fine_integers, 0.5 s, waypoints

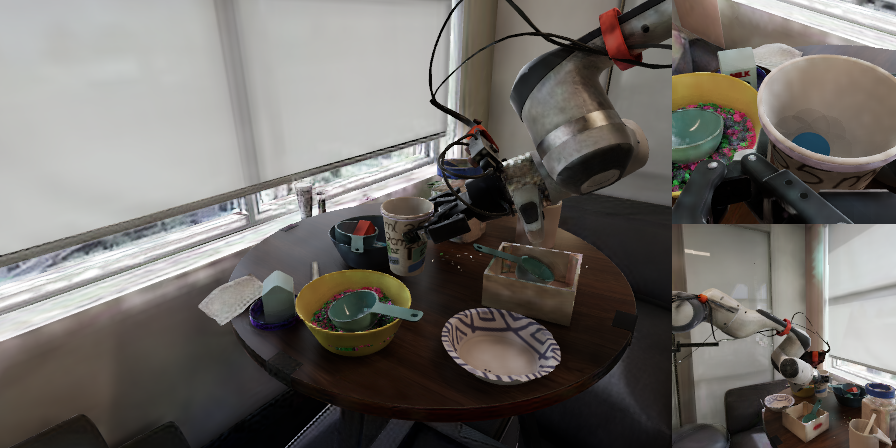R 681 105 126, 76 50 -41, 55 -83 2, 80. Camera 300 616 401, 68 -62 -38, -69 -72 -7
68064,10505,12578,-23079,-7097,-14978,7993

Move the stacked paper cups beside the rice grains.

63268,5866,23288,-23103,-6928,-14733,7989
